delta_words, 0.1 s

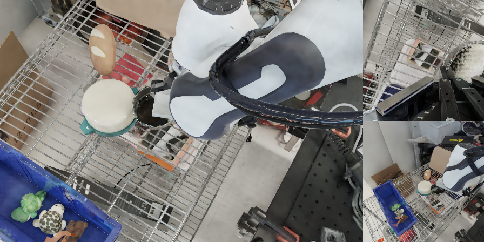R -9 764 385, -17 99 1, -98 -17 6, 3. Camera 866, 0 91 42, 100 0 0

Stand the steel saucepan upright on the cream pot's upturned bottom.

R left 59 up 11 away 20 tipright 1 close 3
